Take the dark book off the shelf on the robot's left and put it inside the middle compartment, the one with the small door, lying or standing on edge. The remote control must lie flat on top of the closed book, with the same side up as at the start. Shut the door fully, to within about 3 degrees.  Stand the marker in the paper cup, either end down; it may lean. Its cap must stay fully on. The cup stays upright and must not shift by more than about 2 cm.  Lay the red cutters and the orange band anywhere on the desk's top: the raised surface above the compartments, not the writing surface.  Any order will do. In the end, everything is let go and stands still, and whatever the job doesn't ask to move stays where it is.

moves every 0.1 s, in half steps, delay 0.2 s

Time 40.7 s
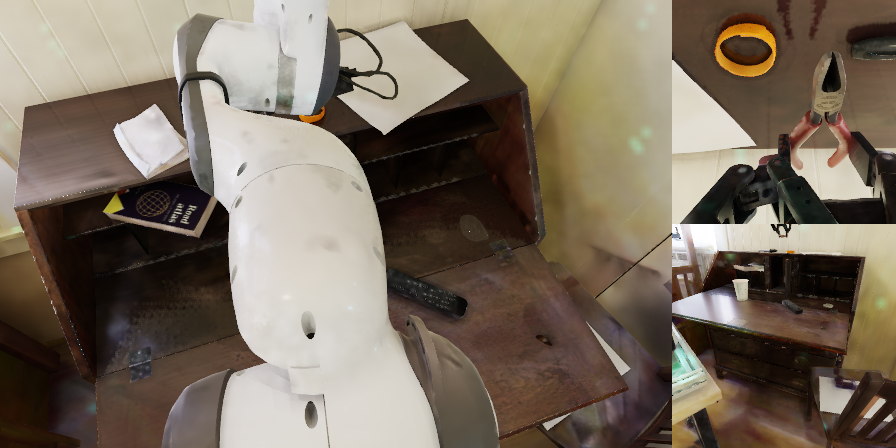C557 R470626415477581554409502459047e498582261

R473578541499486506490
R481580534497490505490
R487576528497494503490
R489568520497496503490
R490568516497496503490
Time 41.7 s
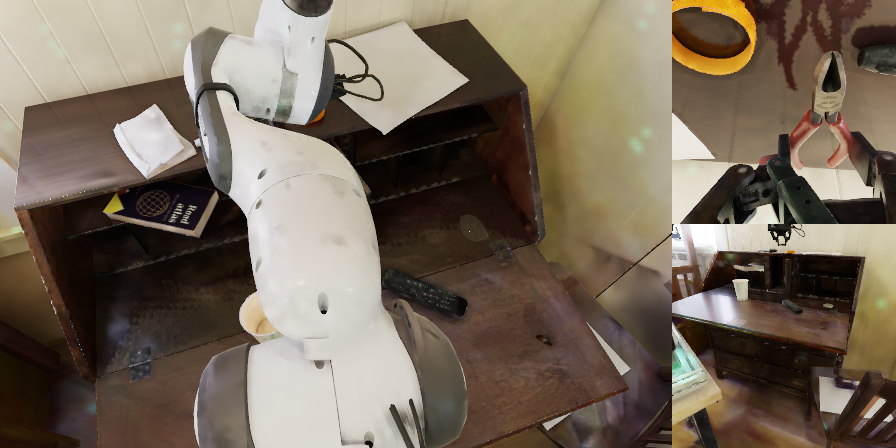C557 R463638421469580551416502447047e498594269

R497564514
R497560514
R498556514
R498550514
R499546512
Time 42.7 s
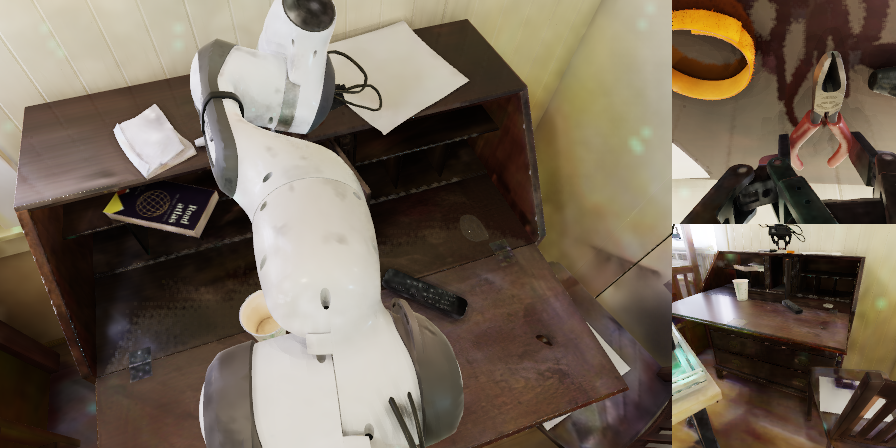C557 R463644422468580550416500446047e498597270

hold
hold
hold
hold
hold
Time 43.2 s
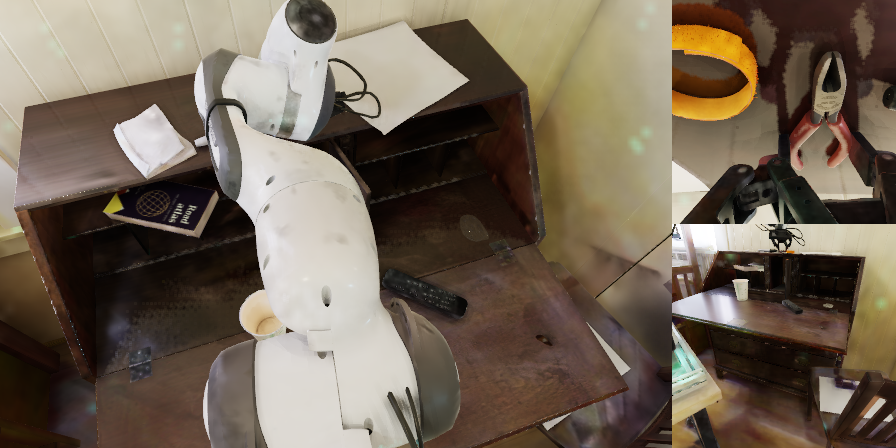C557 R463647423468580551415500447047e498599271

hold
hold
hold
R501502496
R501502496498500500518
R501502496498500500518
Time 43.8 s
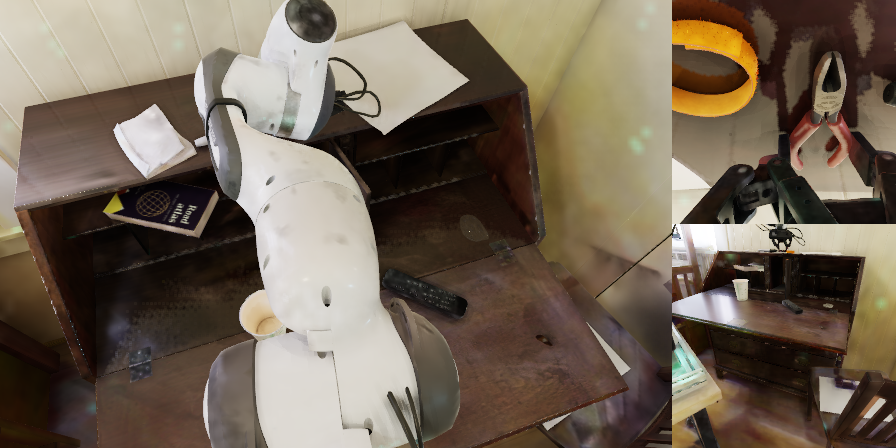C557 R463646423468580551415500447047e498599271

R501502496498500500518
R501502496498500500512
hold
hold
hold
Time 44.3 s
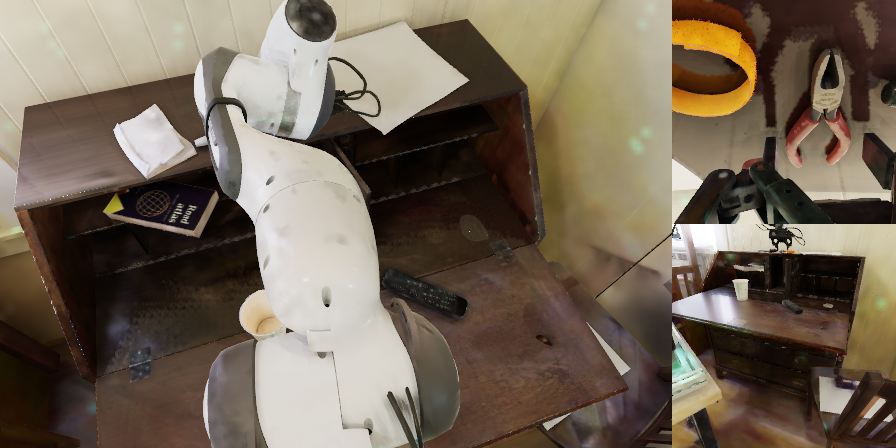C557 R462646423468580551415500447065e498599271

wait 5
R505482495
R509464490
R505434470499502496500
R504410453501502490500
R489414431499502479500
R477432412499502471500
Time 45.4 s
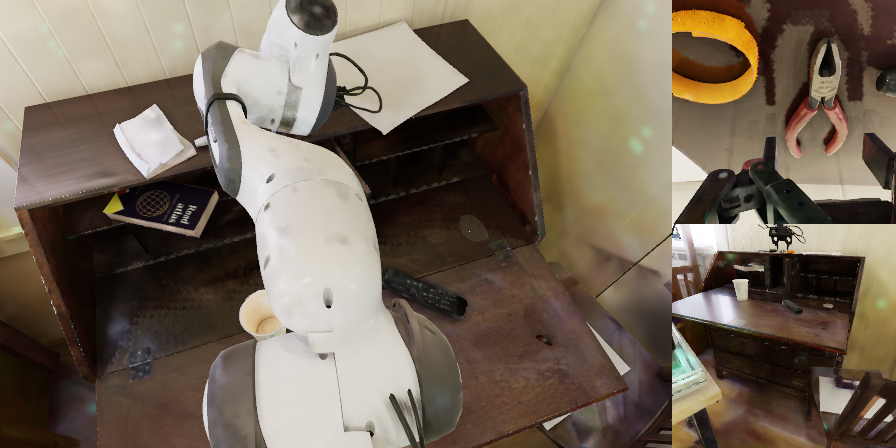C557 R463640422468579551416500447065e498595269

R468452399499502465500
R463478394500502461500
R463496394504504460500
R466506398506504460500
R464516400509502463500
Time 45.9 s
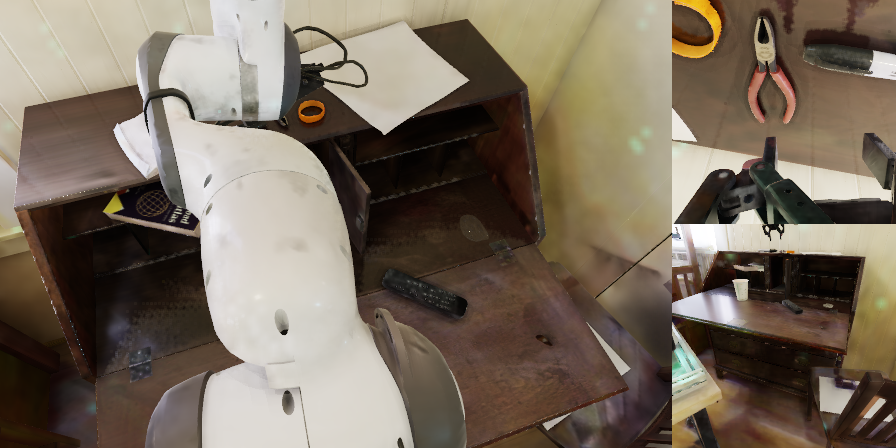C557 R455630409483584551418516445065e493581259

R463522402511500464500
R463524402513498466500
R476516426510498476500
R474518425512496478500
R474520425514494477500
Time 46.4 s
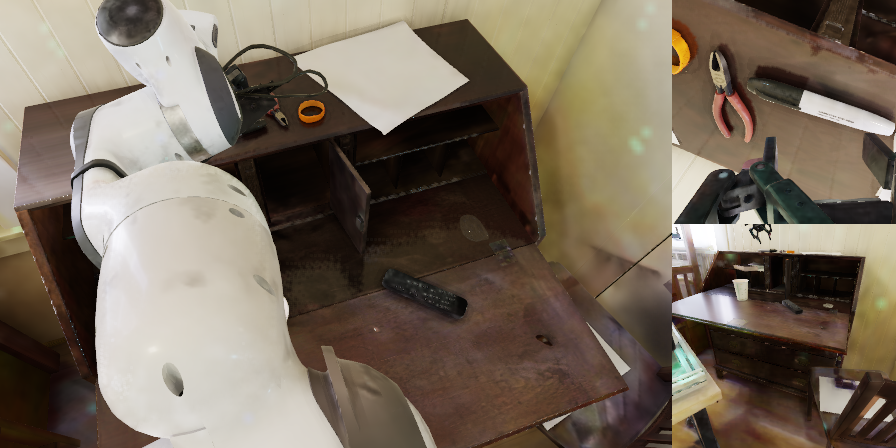C557 R446635394502585553424536446065e486572248

R465526419518494471500
R466520430514494479500
R461524426513492481500
R461524426516490479500
R460530422518490478500
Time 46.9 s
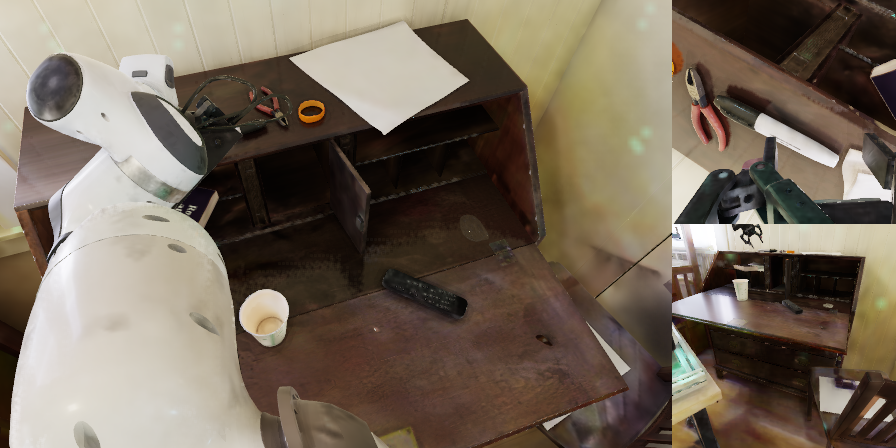C557 R441640382515580558432551447065e483567240

R463524433515490483500
R460526430514488485500
R462528429517488482500
R460532422520486478500
R465526433514488485500
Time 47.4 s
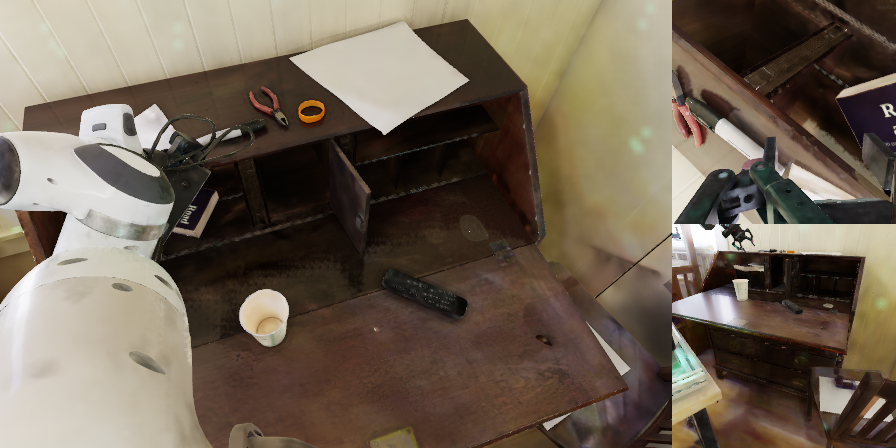C557 R436647372524573564443564449065e480565234

R462530429515490483505
R467528428517490482505
R462532420520488476500
R467522434517490484500
R465524433519490482500
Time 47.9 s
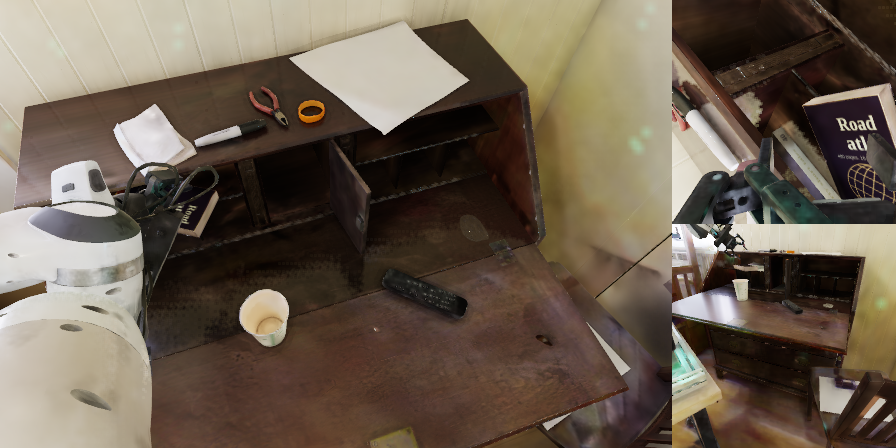C557 R429655361529562572455576453071e477564230

R463526435521488481500
R464528439521488481500
R455538435524486477500
R448544435529486474500
R457534452523488481500
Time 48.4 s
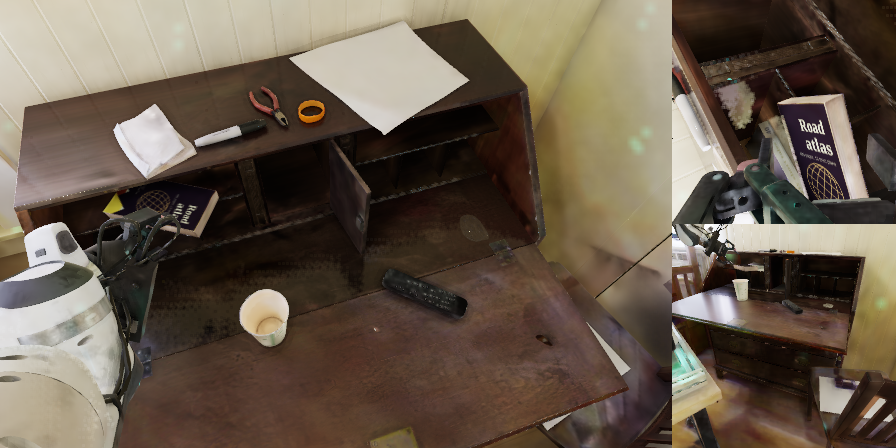C557 R424661350533550580468586460071e472565226

R454540461526486480500
R454542472531484475500
R460544494534482473500
R464548511536482474500
R472540530528484480500
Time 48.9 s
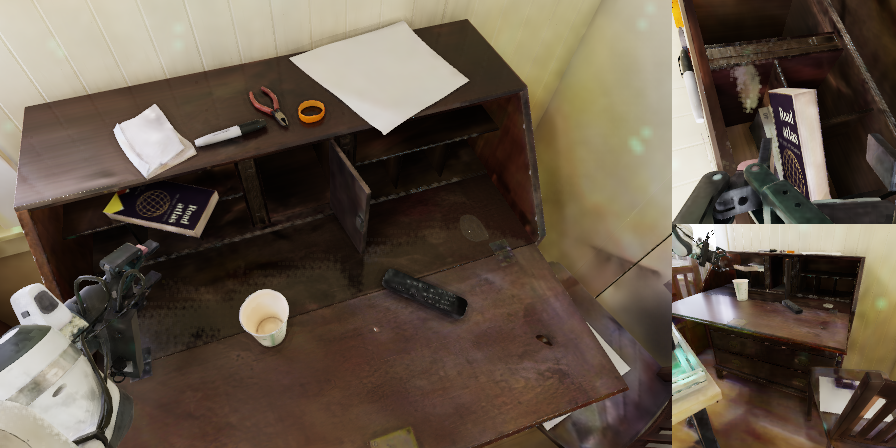C557 R419668343535531589485595473071e464570224

R477528542522488487500
R478512538514490493500
R479502536509490498500
R480500530506492500500
R480502528504492501500
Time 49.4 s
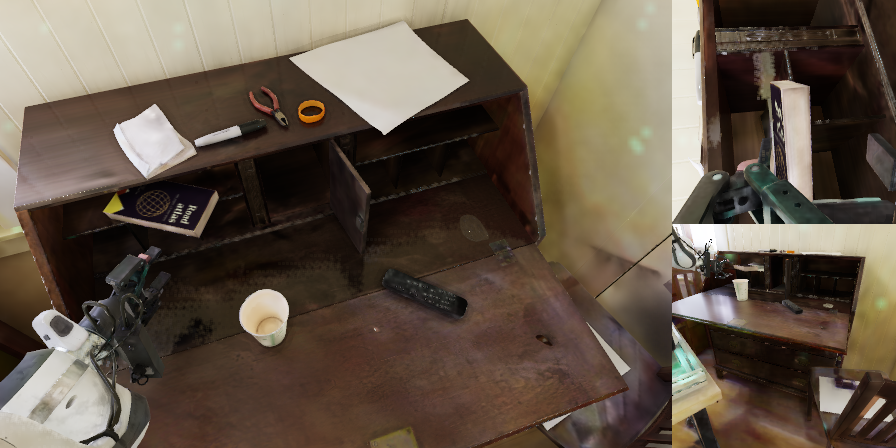C557 R419674347534517593495599483071e456577226

R481504524504492501500
R482508522502492500500
R482510522502492500500
R482510522501490502500
R481510520500490502500
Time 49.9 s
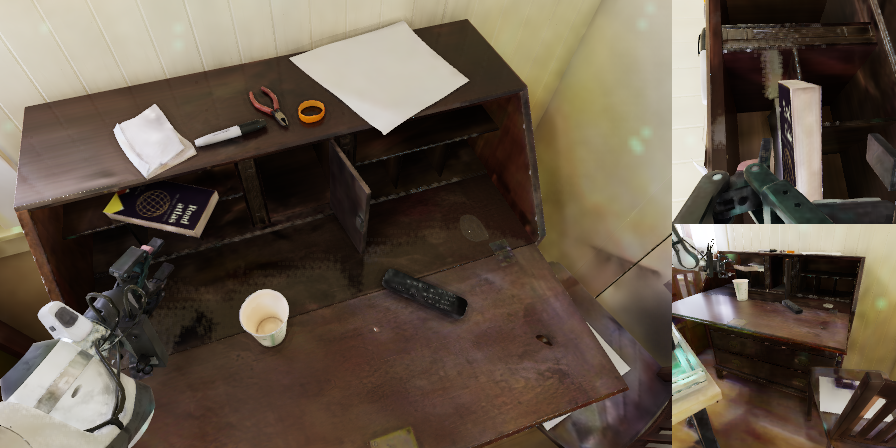C557 R420673351534514593496599486071e455579227

R480510515500490502500
R477510511500490502500
R475512508499490504500
R474512506497490503500
R474512506497492503500
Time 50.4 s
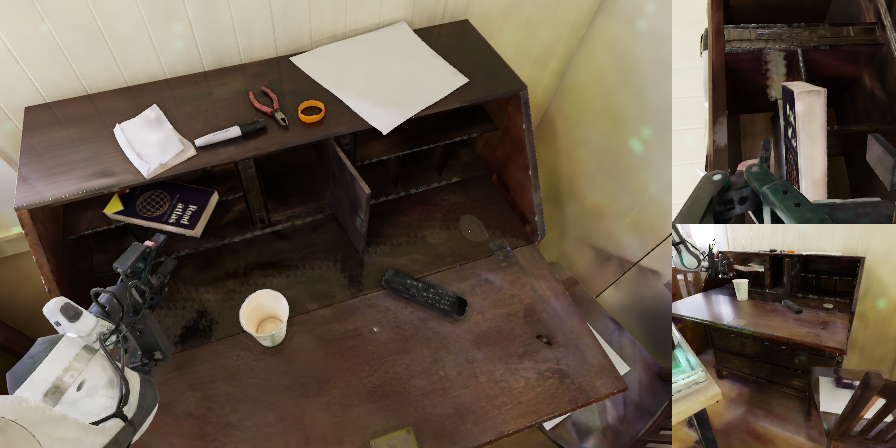C557 R421672353534513593497599487071e454579228

R480512505498492501500
R486508505
R493506502
hold
hold
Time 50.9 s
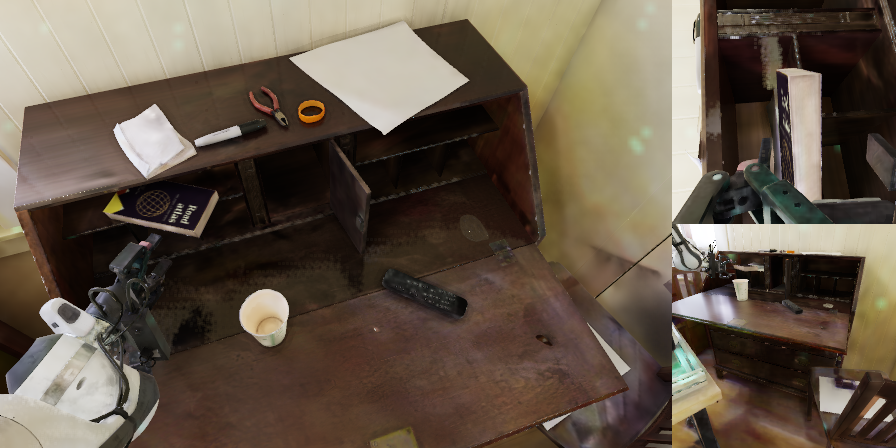C557 R418674354530514594497599486071e454580228

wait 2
R507498514
R512496528
R517496539
R517496546
R515500545
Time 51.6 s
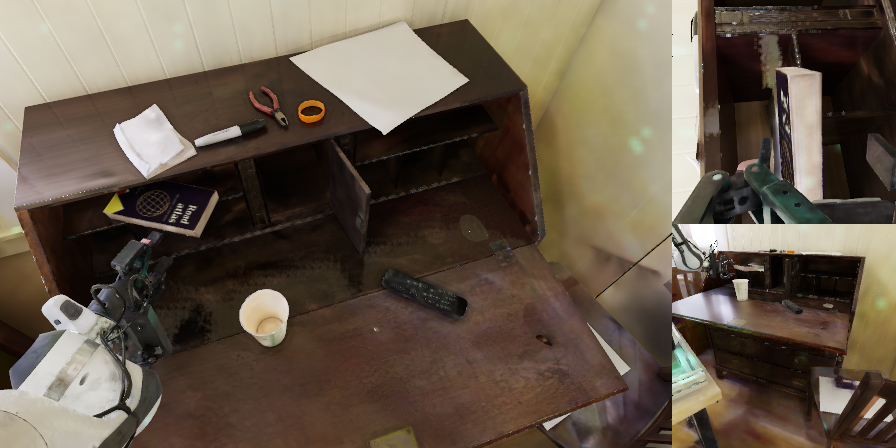C557 R419673356530515594496599486071e454580229

R511502540
R505502528
R500502523
R499502518
R499502518
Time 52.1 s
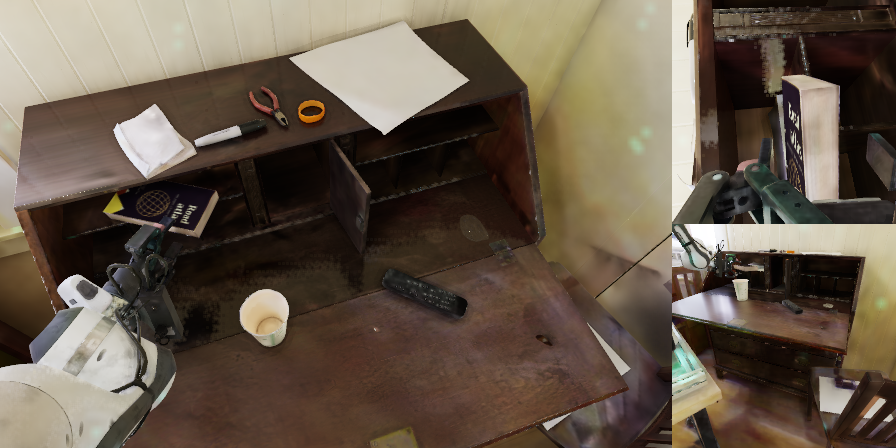C557 R422673363530515594496599486071e455582233

R500502515
R502500517
R502500517
R502500517
R501500513
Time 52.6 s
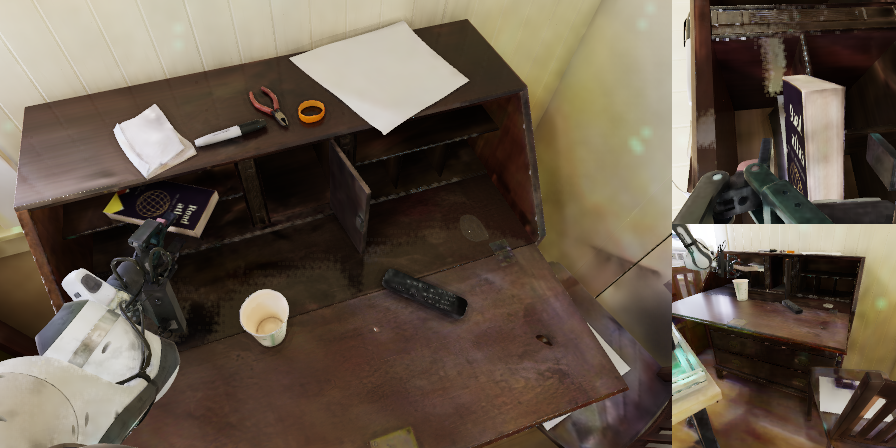C557 R422673366530515594495599486071e455583234

R500500508
R497500503
hold
hold
hold
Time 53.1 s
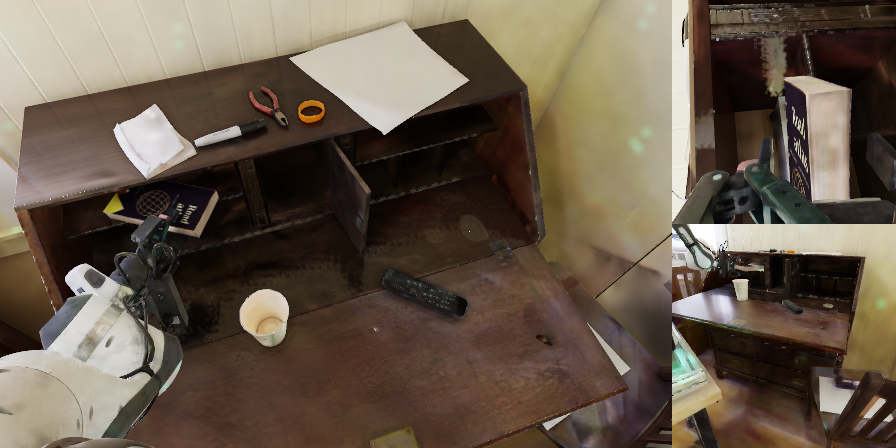C557 R423673368530515594495599486071e455584235

hold
hold
hold
hold
hold
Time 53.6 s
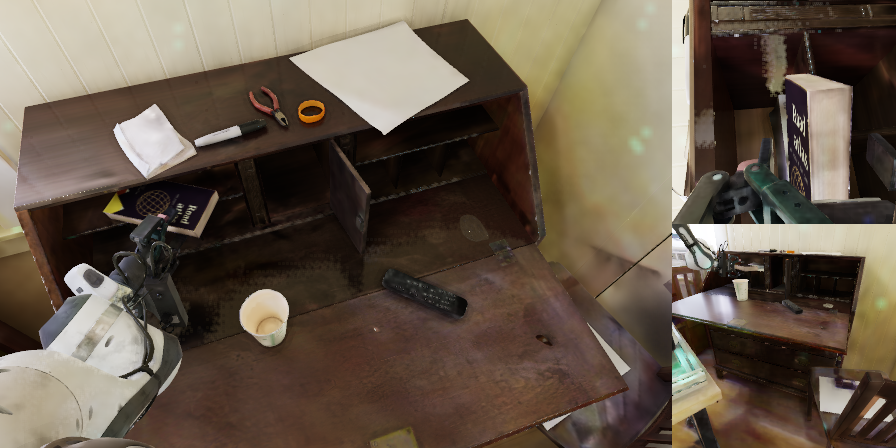C557 R422673368529514594497599486071e455584235

R500502498500500502460
R500502498500500502460
R502500499500500502460
R502500499500500502460
R502500499500500502460
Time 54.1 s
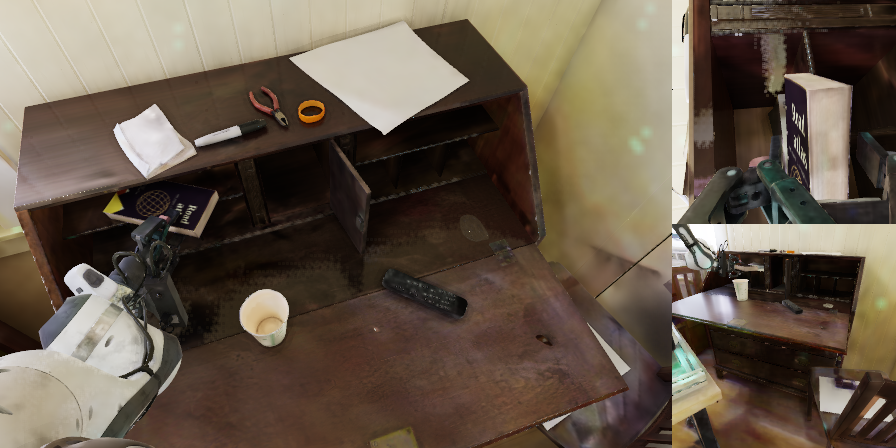C557 R422673368529515594497599486053e455584235

R502500499500500502461
R504498499502500500468
R504498501502500500468
R504498499502500500468
hold
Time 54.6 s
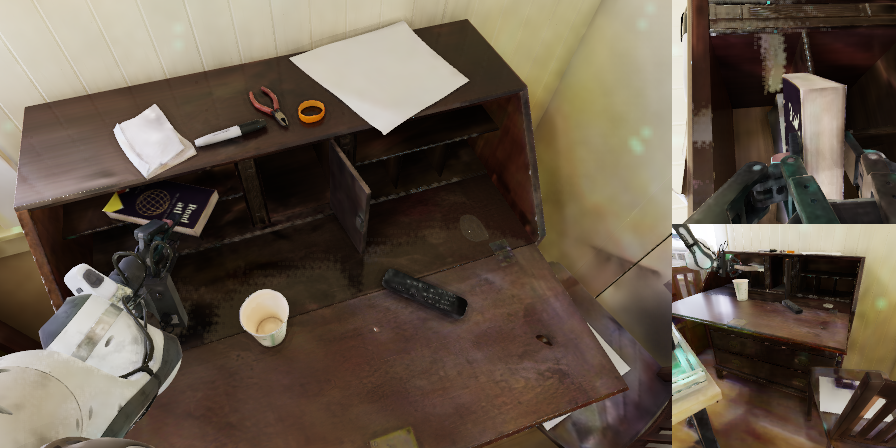C557 R422674368529515595497599485033e455584235

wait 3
R507484489
R509468480
R520458454500502502490
R528448429497504503490
R530448423
R544450414495512505470
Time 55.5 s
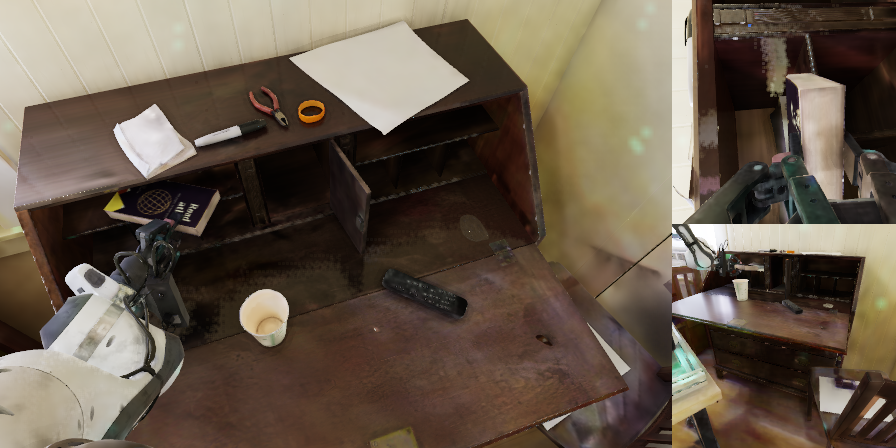C557 R424672366529516594496599485031e457581233

R559452414492520508470
R569456414487526511470
R581460417482532514490
R588464423478536515490
R571468440481530512490
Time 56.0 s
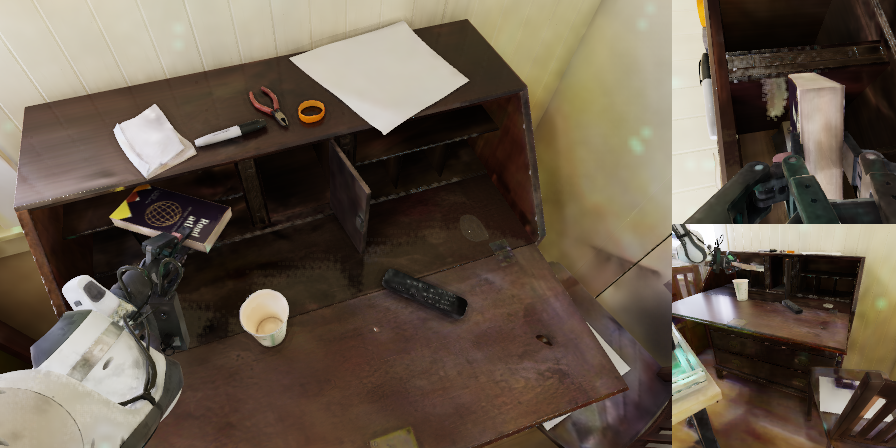C557 R433668354536523590487597480031e464571228

R573472446478532513490
R583476451476536514490
R568480461481528510490
R571480464478530513490
R578484462475532516490
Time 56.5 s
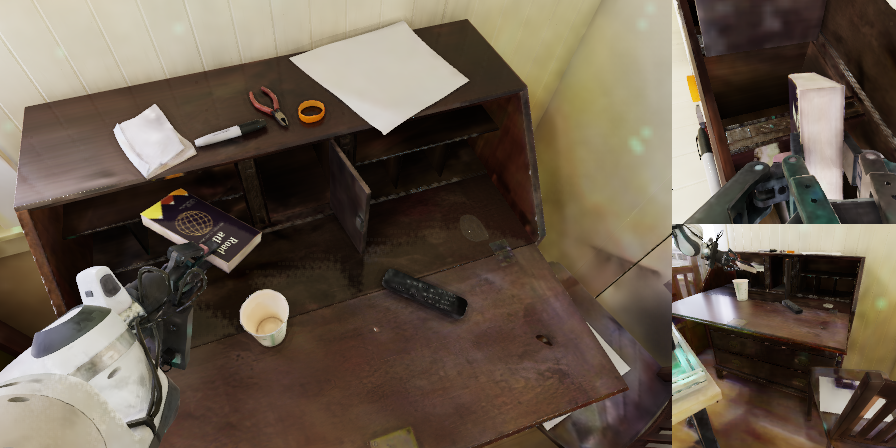C557 R446666346548537579473593473031e472565225

R588488463470538519490
R596488464469540523490
R567486474477528517490
R566490477477526517490
R569496478474528520490
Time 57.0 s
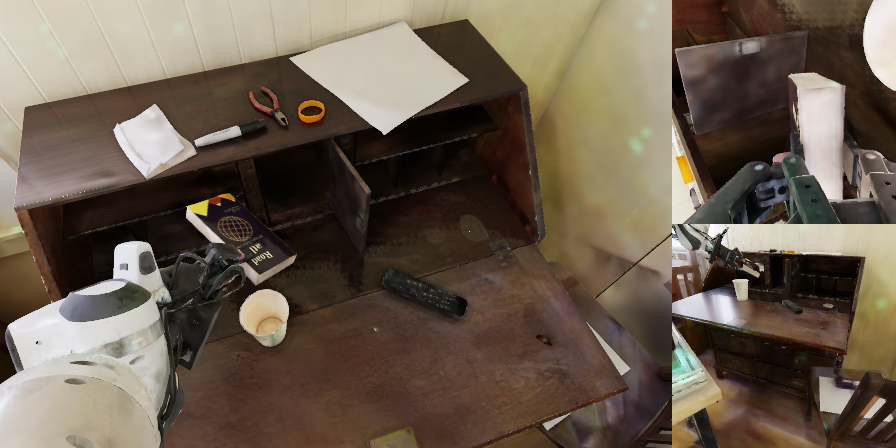C557 R463667342560554560455584470031e481561225

R550496482477522517490
R560498491477524519490
R565500498476526523490
R549498500481520520490
R552502513480522522490
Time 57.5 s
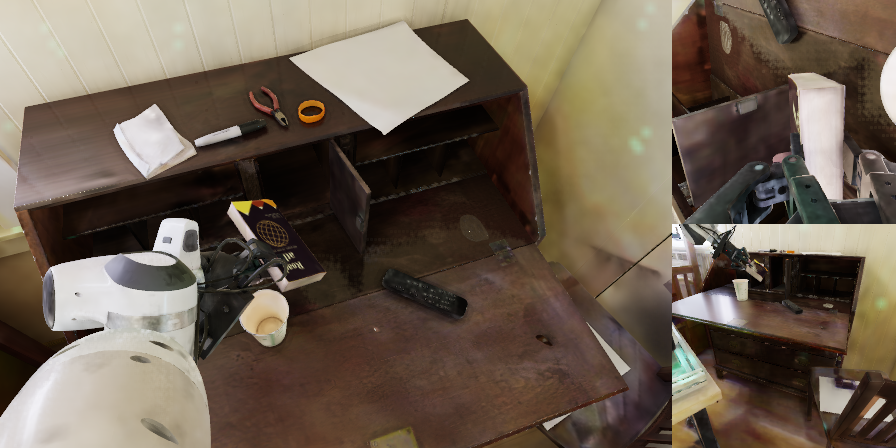C557 R475669339563565544443576470031e486559226

R555506520479524526490
R539504518482518522490
R535512532484516521490
R531522541487514519490
R523532549487512517490
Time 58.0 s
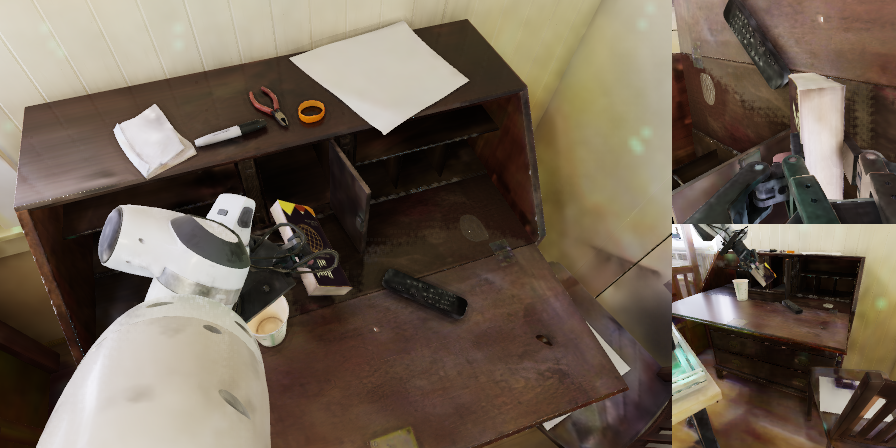C557 R488671339560576526429565473031e489559228

R518538558488510514490
R504528550492506508490
R493526552494502507490
R485524550494500507490
R483518543494498507490
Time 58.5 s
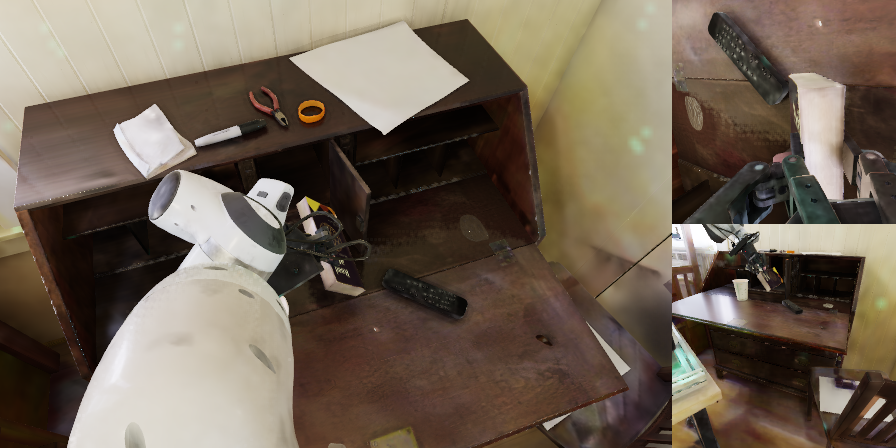C557 R496677345556582515422558477031e488563235

R481516543497498505490
R479514540497496505490
R478514538497496505490
R477512533497496505490
R478512531497496505490
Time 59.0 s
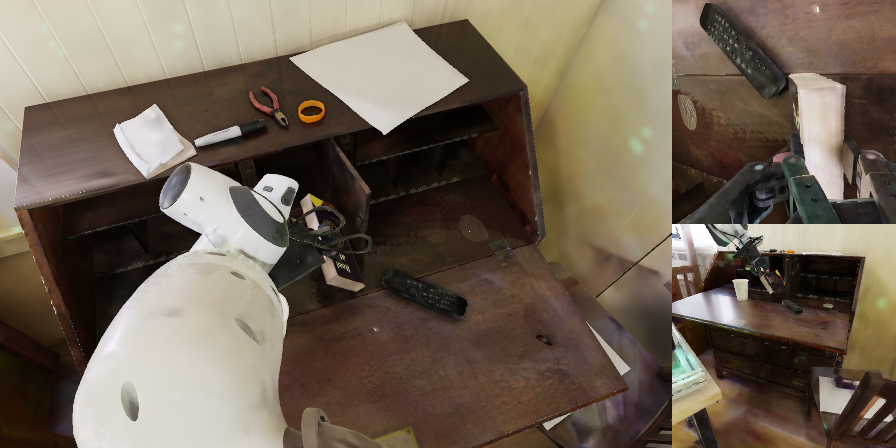C557 R496680349555582514421557478031e485566239

R478512531497496505490
R475512533497496505490
R476510529497496505490
R477506525497496505490
R478504521497496505490
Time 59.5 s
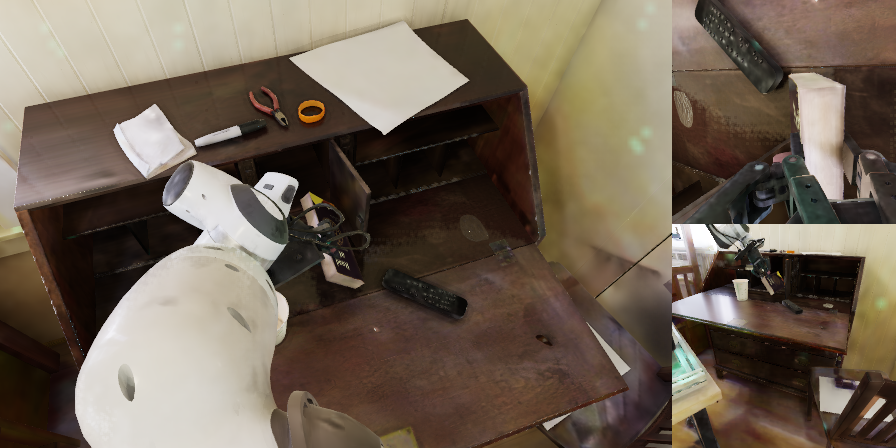C557 R496683352556582514421557478030e484568241

R479502519496496507490
R479500517496496507490
R480500515496496507490
R482498514497496505490
R487500509
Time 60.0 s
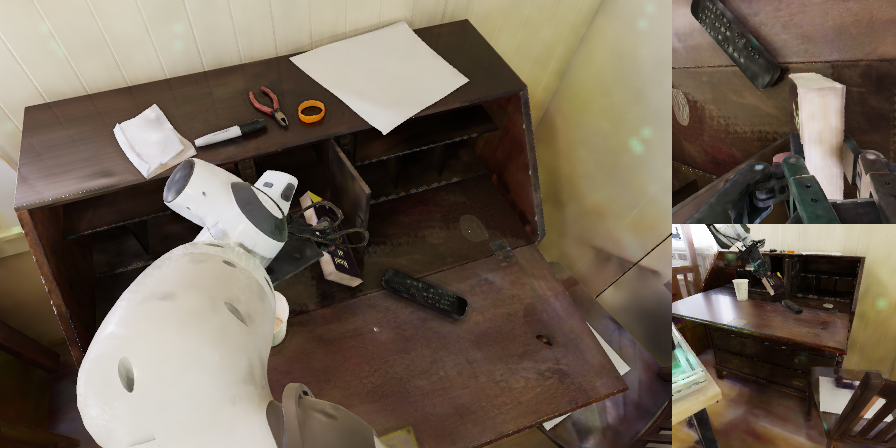C557 R495683353554583514420556477030e483569243

R493502504
hold
hold
R503500497
R503498497
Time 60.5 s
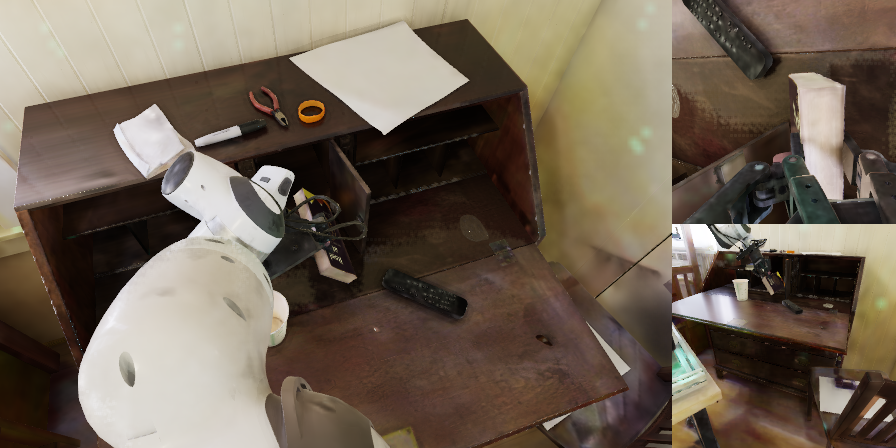C557 R493683355553584514420554475030e483570244

R503496497
R501496496
R501496496
R501496496
R501496496
R501496496
R497502512502500499490
R491506529
R486514546
R482522562504500499490
R483528568
R485532568503500497490
